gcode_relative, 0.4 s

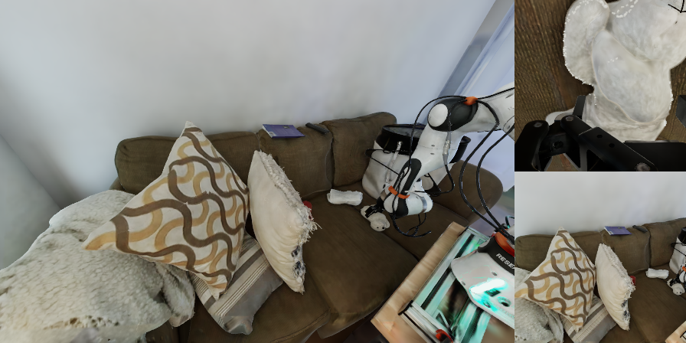R 375 -316 193, 17 -15 -97, 25 96 -11, 85. Camera 144 672 944, 69 -45 -56, -52 -85 6

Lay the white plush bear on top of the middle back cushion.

G91 G1 X0.2 Y-0.4 Z0.5 A0.0 B0.0 C0.0 S24.9
